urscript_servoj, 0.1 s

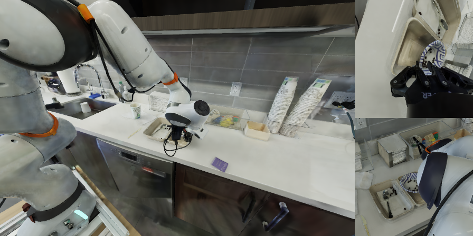R joints -64 20 37 -127 42 146 -13, 562 -191 41, 41 40 -82, 65 50 57, 34. Camera 35 -461 492, 74 47 -49, 55 -84 3
servoj([-1.1127, 0.3530, 0.6523, -2.2095, 0.7409, 2.5553, -0.2326])
rq_move(155)

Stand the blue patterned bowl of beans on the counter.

servoj([-1.1734, 0.4269, 0.7092, -2.1886, 0.8677, 2.5588, -0.3806])
